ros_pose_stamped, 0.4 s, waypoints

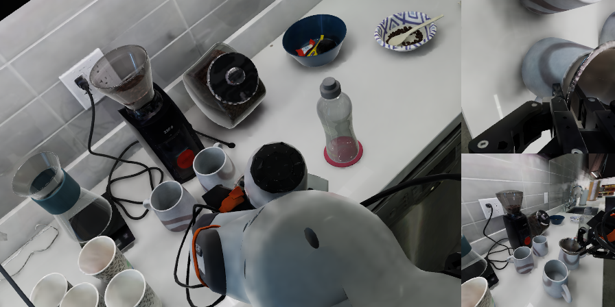R 408 273 102, 33 33 -89, 64 61 46, 14. Camera -1 -1 846, 54 39 -75, 23 -92 -31
pose: {position: {x: 0.4081, y: 0.2725, z: 0.1024}, orientation: {x: 0.381, y: 0.893, z: 0.222, w: 0.090}}
gripper: {position: 0.0145}

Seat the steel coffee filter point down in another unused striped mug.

pose: {position: {x: 0.4119, y: 0.2716, z: 0.1015}, orientation: {x: 0.378, y: 0.893, z: 0.225, w: 0.095}}
gripper: {position: 0.0000}
